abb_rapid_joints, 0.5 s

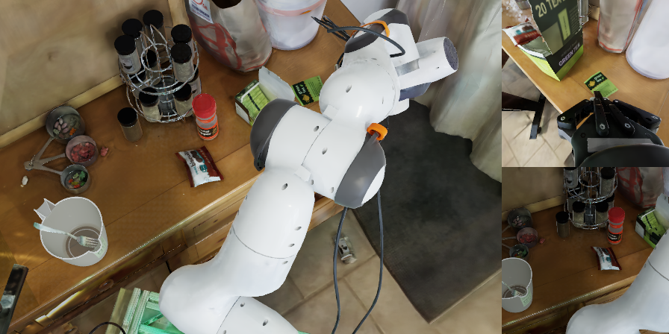R joints -16 38 -4 -95 44 108 47, 624 -64 25, 0 67 -74, 100 -1 -1, 2. Camera -206 -91 1384, 40 10 -91, 25 -97 0
MoveAbsJ [-16.5,38.5,-4.0,-94.9,44.1,108.3,47.0], vmax, fine, tool0;
g_MoveTo 2.5;

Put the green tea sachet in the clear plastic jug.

MoveAbsJ [-14.0,54.4,-2.8,-61.8,27.5,87.6,41.0], vmax, fine, tool0;
g_MoveTo 72.6;
